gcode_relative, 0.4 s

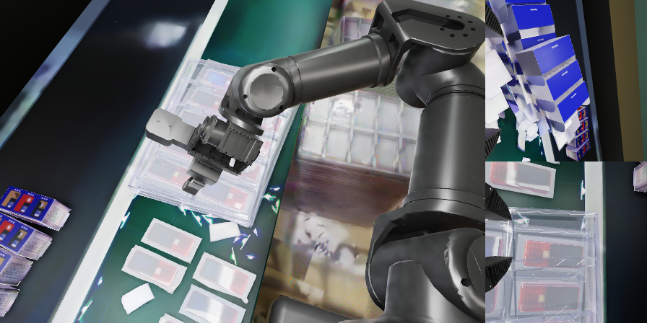R 373 -364 134, 40 0 -92, -1 -100 -1, 41. L 263 325 373, 78 -23 -58, -28 -96 1, 94. Camera 190 -130 766, 13 -43 -89, -96 -29 0

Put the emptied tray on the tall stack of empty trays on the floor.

T1 G91 G1 X-22.7 Y-100.9 Z-2.4 A-0.1 B-0.9 C2.1 S40.0
